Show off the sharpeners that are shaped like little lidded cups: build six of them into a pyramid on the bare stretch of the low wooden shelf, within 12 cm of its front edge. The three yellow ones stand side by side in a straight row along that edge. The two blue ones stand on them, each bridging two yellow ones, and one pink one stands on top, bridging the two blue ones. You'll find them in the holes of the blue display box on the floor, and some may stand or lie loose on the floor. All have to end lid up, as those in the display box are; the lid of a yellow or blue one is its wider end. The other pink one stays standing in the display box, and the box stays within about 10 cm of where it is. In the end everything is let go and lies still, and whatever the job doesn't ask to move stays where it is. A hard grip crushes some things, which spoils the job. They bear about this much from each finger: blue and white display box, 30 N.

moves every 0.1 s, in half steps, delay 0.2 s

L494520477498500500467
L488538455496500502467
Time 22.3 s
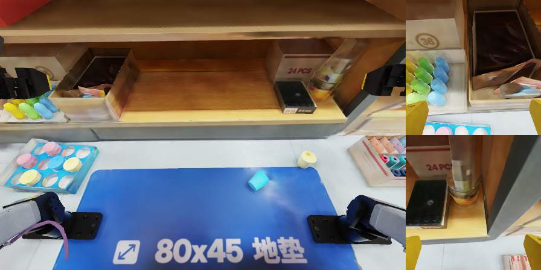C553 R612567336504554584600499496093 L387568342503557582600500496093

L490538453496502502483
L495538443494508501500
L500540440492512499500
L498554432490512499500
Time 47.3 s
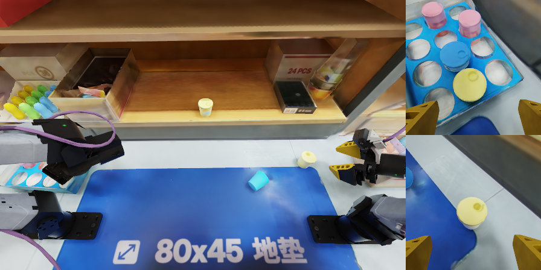C553 R599617310437556554563497577072 L396619312437566542554498584072

hold
hold
hold
R486520517500496500500 L483516512500494498488
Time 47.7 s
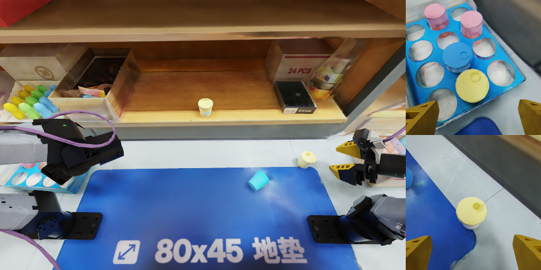C553 R599617311437556554563497577072 L395619311436565541554499584072

R475536532 L466530521500490498488
R468544537502494502500 L461538527502490498494
R469542535 L481538528507500495500
R475534536502506504500 L501532532511506493500
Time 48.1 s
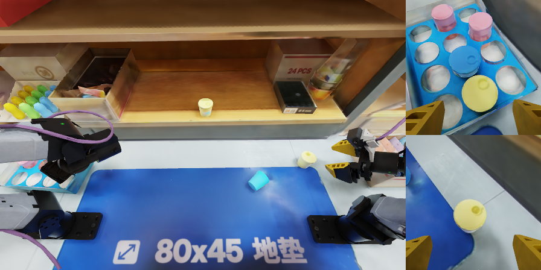C553 R596620313436557551560496580072 L390621311433565535548503588061

R475530532502506504500 L507528531513508493500
R484520525502506504500 L509520529513506493500
R488516521504506502500 L508518525513504493500
R486516517502506502500 L506516523513502493500
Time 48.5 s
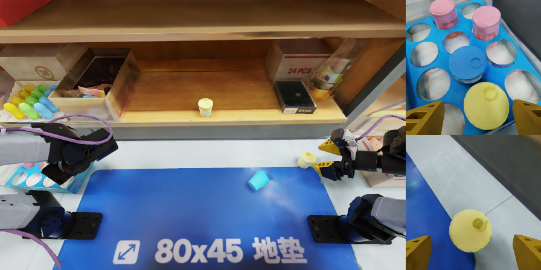C553 R592625317435557550559497581072 L388626312433566534548505588061

R481518510 L504516520511502495500
R487514507 L504512518511502495500
R489514505 L504510518511502495500
R488514503 L505510516511502495500
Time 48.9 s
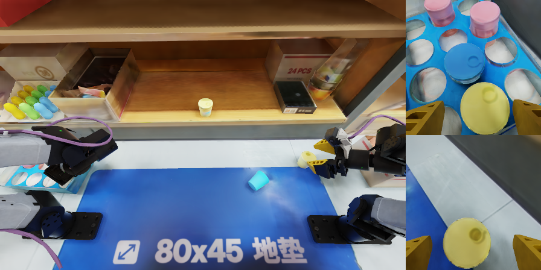C553 R589626319435556551561497580072 L387628312433566535549503587061

R486516497 L503510516511502495500
R489518493 L503508514511502495500
R495516493 L505506514512500495500
R496514496 L506502517512500495500
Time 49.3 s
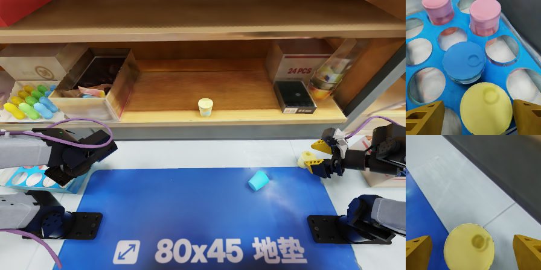C553 R588627320435555552561498579072 L387630312433566535549504587061

R498510498 L506502517512500495500
R496510496 L506502517512500495500
R496510496 L506502517512500495500
R496512496 L507500515511500495500
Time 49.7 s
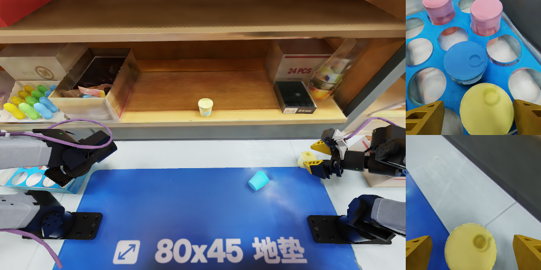C553 R588628320435555553562498579072 L386630312433566535549504587061

R498510496 L505500512509500495500
R500508498 L503500508506500497500
R500504500 L502500504
hold
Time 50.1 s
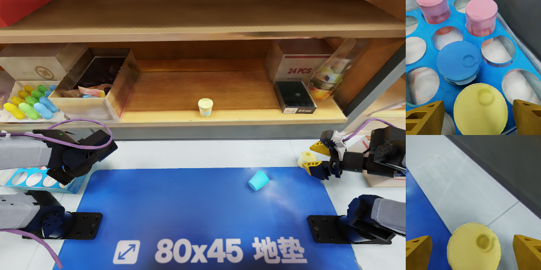C553 R587629319435555553562497579072 L387631314434566537549500587061

hold
hold
hold
hold
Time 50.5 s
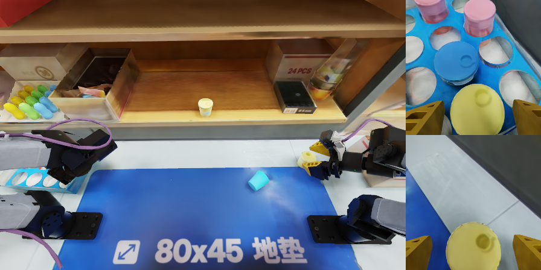C553 R587629319435555553562497579072 L387630314435566538549498587061

R500500498500500500460 L500500498498500500460
R500500498500500500460 L500500500498500500460
R500500500502500500460 L500500498498500500460
R500500498500500500460 L500500498498500500460
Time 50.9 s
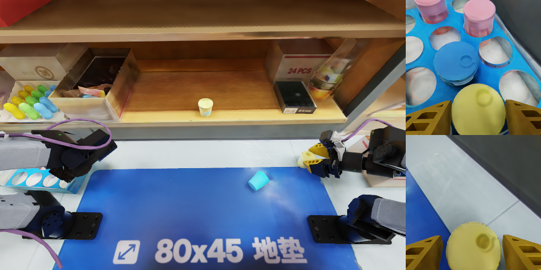C553 R587629319436555553562497579050 L387630314435565539549498587046

R500500500500500500460 L500500498498500500460
R500500500500500502460
L496482496
L495464491
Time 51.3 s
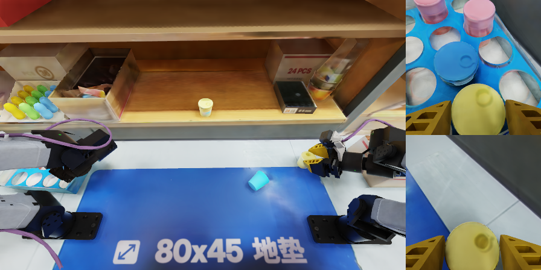C553 R587629319436555553562497579047 L387630314435565539549498587046

L495446489
L495436491
L497422492496504504490
L497412490494508503490
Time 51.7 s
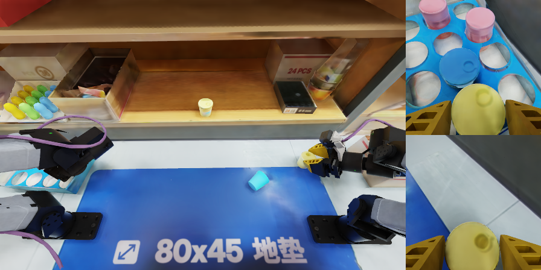C553 R587629319436555553562497579047 L387626314436566540550495587046

L497430488491508505490
L516436495491520507490
L538444503489532509490
L543448510491532505490
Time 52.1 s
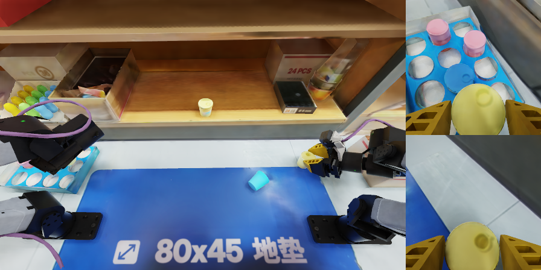C553 R587629319435555553561497579047 L387615314438566543551493585046

L555452517496534504490
L562460520495538506490
L557470517495534506490
L562472522495536506490
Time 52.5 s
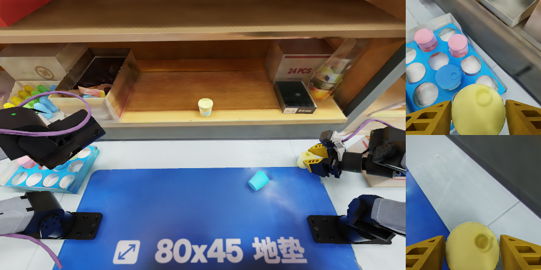C553 R587629319435555553561497579047 L395608317445566552565495575046

L572472527498540504490
L564476524498534502490
L576474529502538498490
L587476534502544496490
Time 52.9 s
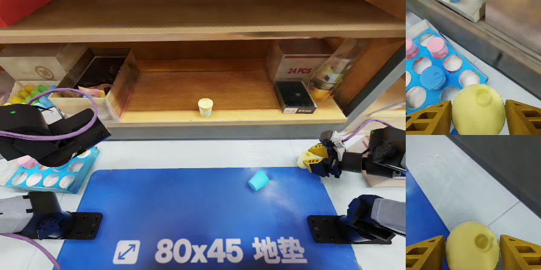C553 R587629319435555553561497579047 L403605319454566560579499562046

L605472538503552494490
L613472541503556494490
L619472539503558492490
L621474537503558490490
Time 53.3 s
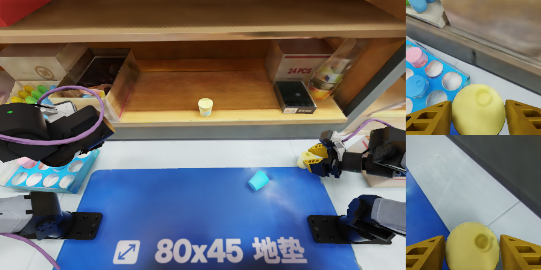C553 R587629319435555553561497579047 L411602323465565568590502544046

L623472535501560490490
L625470538501560488490
L627466536503562486490
L629464534503564486490
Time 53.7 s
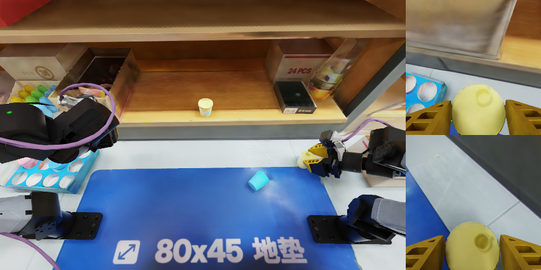C553 R587629319435555553561497579047 L423601327482566573598505519046

L632462532503564484490
L634458532505564484490
L636456533506566482490
L635452535506564480490
